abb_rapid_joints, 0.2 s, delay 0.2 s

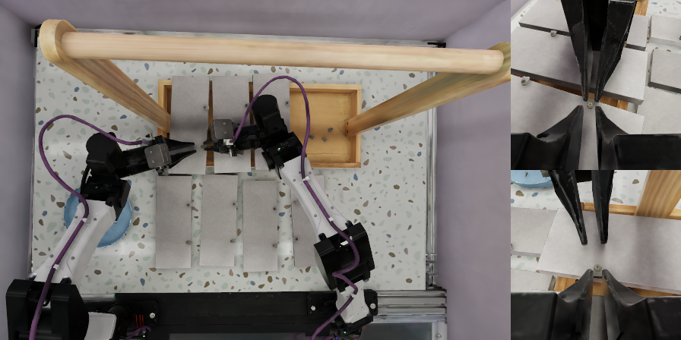R joints 23 138 103 -6 -68 -37, 448 55 87, -11 97 -24, 99 10 -3, 9. L joints -8 115 65 23 63 23, 440 96 111, 27 -94 -20, -96 -28 3, 15. Camera 378 -20 900, 1 -6 -100, -2 -100 5
T_ROB_R: MoveAbsJ [23.2,137.6,103.4,-6.0,-68.0,-36.7], vmax, fine, tool0;
T_ROB_R: g_MoveTo 9.1;
T_ROB_L: MoveAbsJ [-7.9,114.6,64.8,23.0,63.5,23.2], vmax, fine, tool0;
T_ROB_L: g_MoveTo 14.6;

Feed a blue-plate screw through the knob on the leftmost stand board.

T_ROB_R: MoveAbsJ [23.2,137.2,102.4,-4.5,-67.5,-35.8], vmax, fine, tool0;
T_ROB_R: g_MoveTo 22.4;
T_ROB_L: MoveAbsJ [-7.9,114.6,64.8,23.0,63.4,23.2], vmax, fine, tool0;
T_ROB_L: g_MoveTo 14.3;
